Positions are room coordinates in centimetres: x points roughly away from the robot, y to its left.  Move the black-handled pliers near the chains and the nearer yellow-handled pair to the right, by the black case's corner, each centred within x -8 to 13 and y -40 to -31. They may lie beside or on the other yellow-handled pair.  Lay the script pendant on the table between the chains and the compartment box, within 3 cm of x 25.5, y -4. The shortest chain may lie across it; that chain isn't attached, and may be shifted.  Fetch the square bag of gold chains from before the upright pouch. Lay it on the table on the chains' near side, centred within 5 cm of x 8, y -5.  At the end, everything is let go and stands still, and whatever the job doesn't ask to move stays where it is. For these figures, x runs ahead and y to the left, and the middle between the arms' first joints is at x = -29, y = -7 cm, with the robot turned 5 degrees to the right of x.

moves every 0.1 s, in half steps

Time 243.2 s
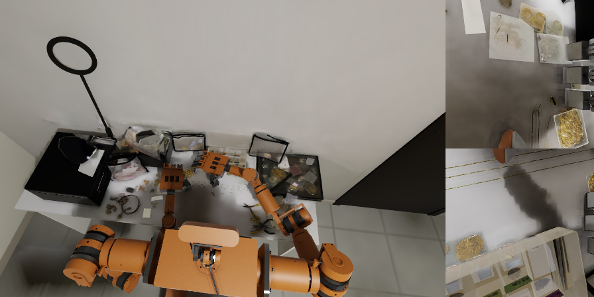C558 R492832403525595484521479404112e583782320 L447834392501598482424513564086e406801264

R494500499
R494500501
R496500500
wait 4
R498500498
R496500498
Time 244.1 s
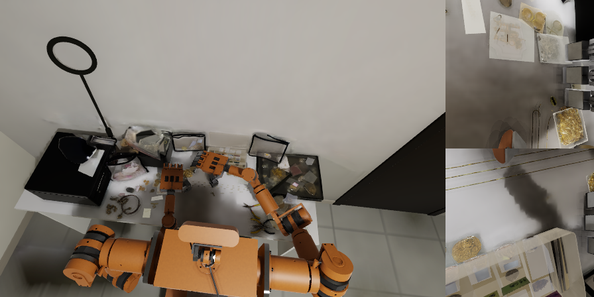C558 R490832402525595485521479404112e582782320 L447834392501598482424513564086e406801264

R496500500
R494500499
R494500499
R494500499
R496500500
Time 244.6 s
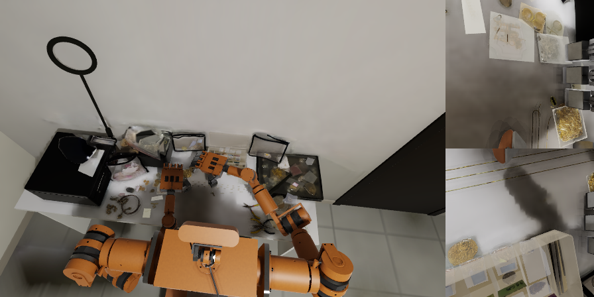C558 R489832402525595484521479404112e581782320 L447834392501598482424513564086e406801264

R496500500
hold
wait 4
R498500500 L502500500
L506500501
L504500502
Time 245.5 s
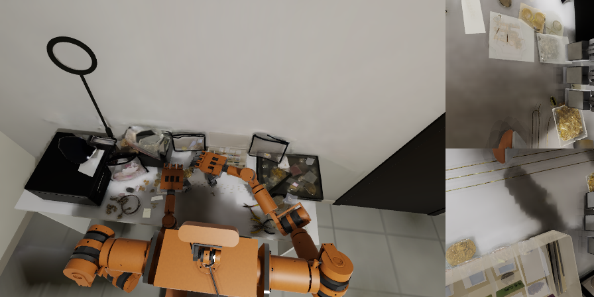C558 R489832402525595484521479404112e581782320 L447834392501598482424512564086e406801264

hold
R500494500 L502498500
R498490498 L502494500
R500490500 L502492500
R500490500 L502490500
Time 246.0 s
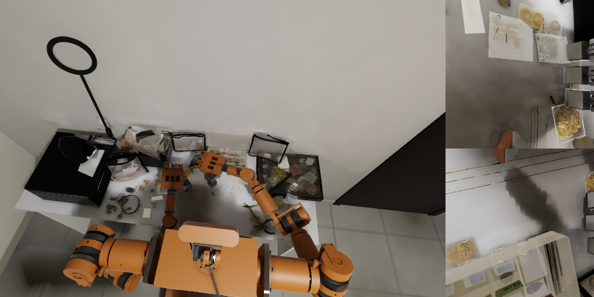C558 R488831402525595484521479405113e581782320 L447833393501598482424512564086e407801264

R500490500 L500490500
R500490502 L500490500
R500496502 L500494500
hold
hold
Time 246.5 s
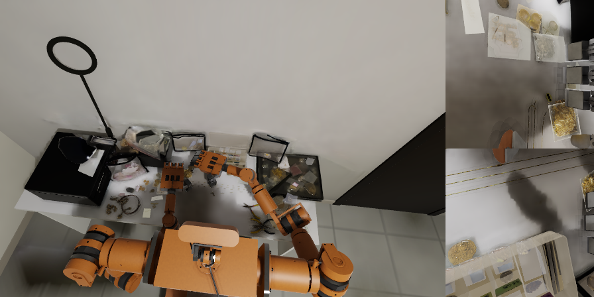C558 R488830402525595484521478405113e581782320 L448831392502598482424513564086e408800264

hold
R502494500 L498500500
R506488499 L494500501500500498500
R506482495494502503500 L492498499
R505476491489502507500 L492500501
R503482494492502505500 L494500501500500498500
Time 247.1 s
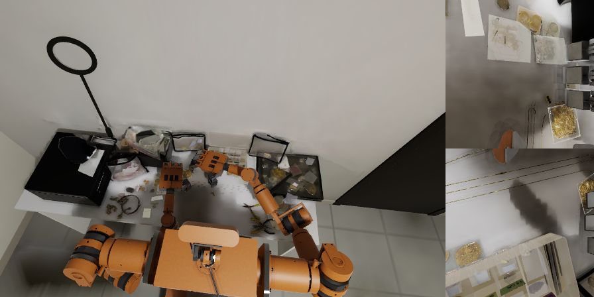C558 R489826400523595479520474406112e583782320 L447831393503598482425514564086e408800263

R499486490489502507500 L496500500
R496484484481504510500 L494500501
R496482484481504510500 L494500501500500498500
R499484486483504512500 Le486502503
R496482482479504514500 Le488502505
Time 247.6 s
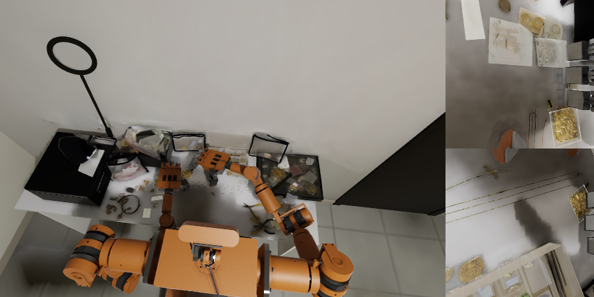C558 R488821397513592464521462410112e584782321 L445831392504598481424515564086e406800263

R494486484479504512500
R494486484479504510500
R494482480479506512500
R496484482481504512500
R496484484481504512500
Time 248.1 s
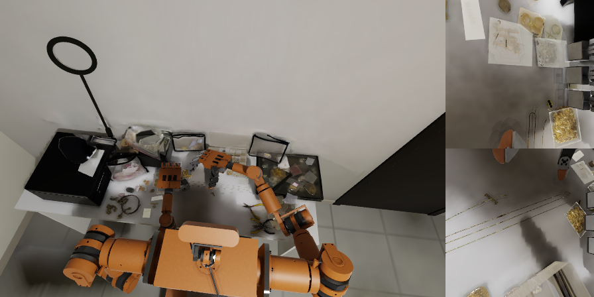C558 R487817391501584446522447418112e584783320 L445831392504598481424515564086e406801263

R494482482479504512500
R497484486481504512500
R496486484481504510500
R497486486483504510500
R497488486485504510500
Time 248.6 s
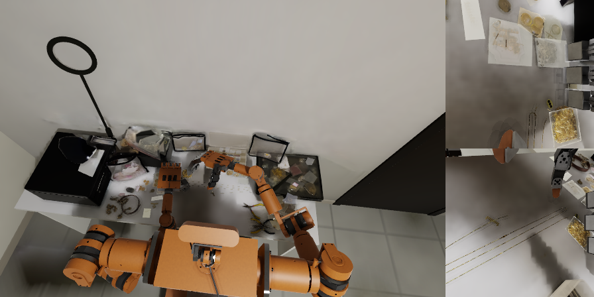C558 R486813388491573432525436428112e584784318 L445831392504598481424515564086e406801263

R497490488487504507500
R497496492492502505500
R497494494491502507500
R499490494485502510500
R499490494485502510500
